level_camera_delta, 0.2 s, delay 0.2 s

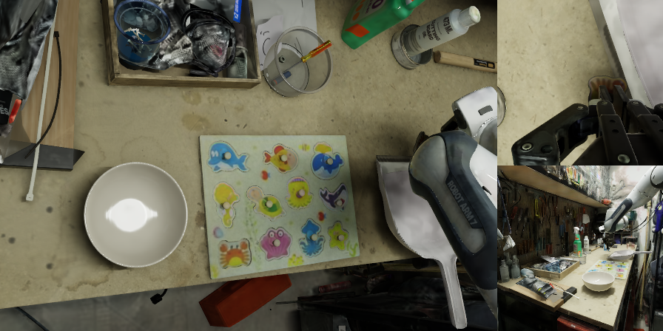R 741 637 187, 36 91 19, -25 29 -92, 11. Camera 715, 47 87 16, 88 -48 0

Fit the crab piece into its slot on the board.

R412492449511566544489
